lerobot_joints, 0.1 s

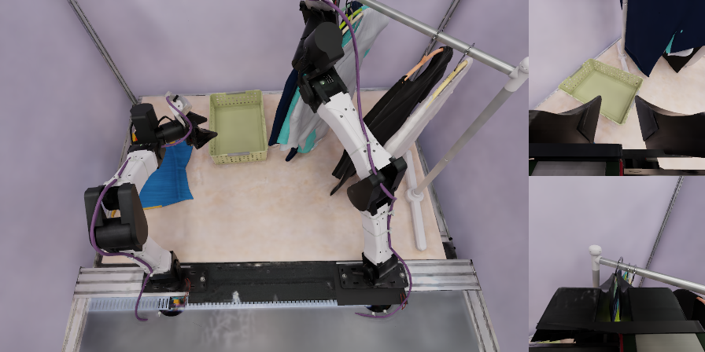R joints 31 120 137 17 49 -35, 531 -161 535, 86 -37 35, -44 -89 13, 6. L joints 4 94 61 14 61 15, 435 193 208, 52 -84 -15, -85 -53 1, 67. Camera -145 0 937, 47 2 -88, -2 -100 -3
{"right_j1.pos": 30.6, "right_j2.pos": 119.9, "right_j3.pos": 136.7, "right_j4.pos": 17.1, "right_j5.pos": 48.9, "right_j6.pos": -35.1, "right_grip.pos": 6, "left_j1.pos": 4.2, "left_j2.pos": 93.9, "left_j3.pos": 61.3, "left_j4.pos": 14.3, "left_j5.pos": 61.1, "left_j6.pos": 15.4, "left_grip.pos": 73}

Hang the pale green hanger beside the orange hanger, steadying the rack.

{"right_j1.pos": 31.6, "right_j2.pos": 117.9, "right_j3.pos": 136.9, "right_j4.pos": 17.8, "right_j5.pos": 48.4, "right_j6.pos": -36.2, "right_grip.pos": 0, "left_j1.pos": 4.2, "left_j2.pos": 93.9, "left_j3.pos": 61.3, "left_j4.pos": 14.3, "left_j5.pos": 61.1, "left_j6.pos": 15.4, "left_grip.pos": 73}
